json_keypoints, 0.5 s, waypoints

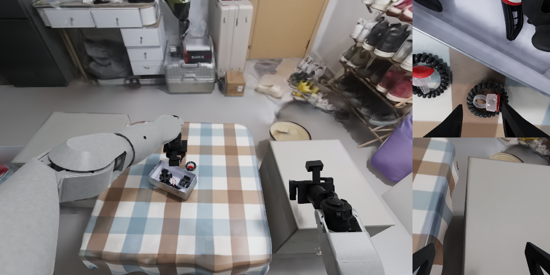R 537 -294 187, 81 -8 -58, 1 -99 15, 89. L 737 190 43, -1 1 -100, -7 100 1, 39. Base. Camera 157 57 816, 68 0 -73, 1 -100 2
{"right": {"points": [440.3, -284.2, 256.7, 536.7, -239.7, 178.3, 538.1, -347.9, 195.2]}, "left": {"points": [739.1, 189.0, 163.3, 735.5, 219.4, 43.6, 739.4, 160.8, 43.0]}, "base": [0.0, 0.0, 0.000]}

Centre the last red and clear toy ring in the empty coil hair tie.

{"right": {"points": [440.3, -284.2, 256.6, 536.7, -239.8, 178.3, 538.1, -347.8, 195.1]}, "left": {"points": [700.7, 180.0, 263.8, 696.8, 230.8, 144.2, 704.8, 131.3, 143.3]}}
